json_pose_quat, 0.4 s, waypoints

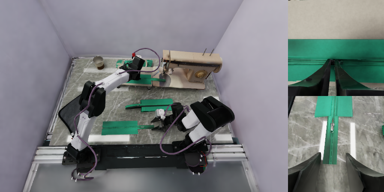R 147 -107 18, 2 95 -31, 100 -2 0, 48. L 484 -17 91, 71 -7 -70, -15 -99 -6, 10. Camera -134 -8 861, 51 -7 -86, -9 -100 2
{"right": {"position": [0.147, -0.107, 0.018], "rotation": [0.410, -0.577, -0.567, -0.422], "gripper": 0.048}, "left": {"position": [0.484, -0.017, 0.091], "rotation": [0.002, 0.918, -0.080, 0.388], "gripper": 0.010}}

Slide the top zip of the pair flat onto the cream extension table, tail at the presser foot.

{"right": {"position": [0.146, -0.107, 0.015], "rotation": [0.410, -0.585, -0.563, -0.415]}, "left": {"position": [0.493, -0.019, 0.089], "rotation": [0.004, 0.913, -0.080, 0.399], "gripper": 0.024}}
